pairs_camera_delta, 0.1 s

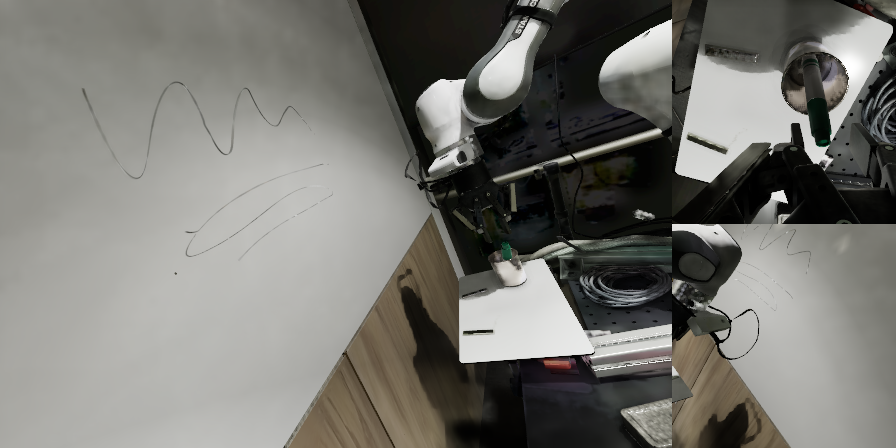R 355 20 599, 44 89 4, 88 -43 -18, 40. Camera 462, -43 -88 -18

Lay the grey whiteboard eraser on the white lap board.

position x=-21 y=-30 z=-15 rotation rx=+4.7 ry=+5.1 rz=+1.0 grip=+28
